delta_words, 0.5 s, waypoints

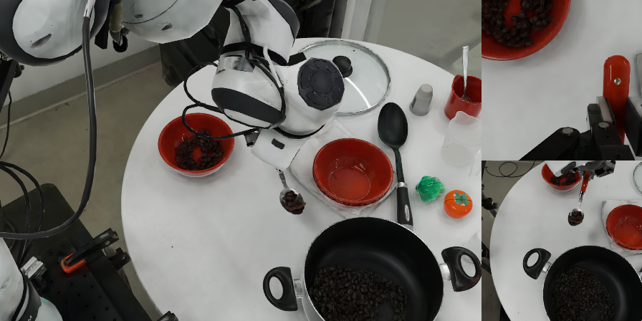R 55 886 693, -15 89 42, 94 0 33, 15. Camera 1072, 0 81 59, 100 0 0

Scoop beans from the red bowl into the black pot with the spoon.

R right 71 up 7 near 51 tipaway 4 cw 4 tipleft 1 close 15
